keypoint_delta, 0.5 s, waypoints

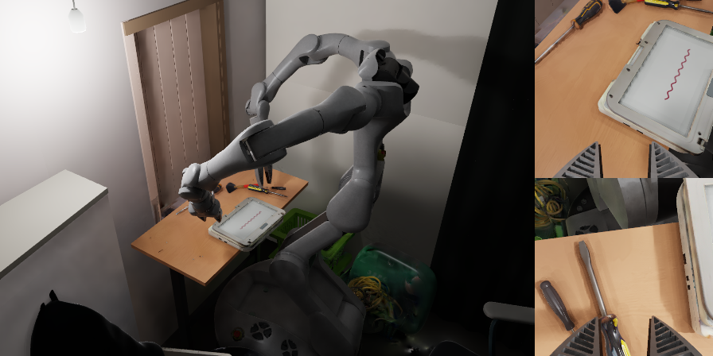R -11 1239 1777, 8 98 -17, -65 -8 -75, 42. L -198 1124 1388, 7 84 54, 99 0 -12, 42. Camera 1308, 0 56 83, 100 0 0

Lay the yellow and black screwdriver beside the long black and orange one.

R495501507501501509510499492 L498498501504501501495500502
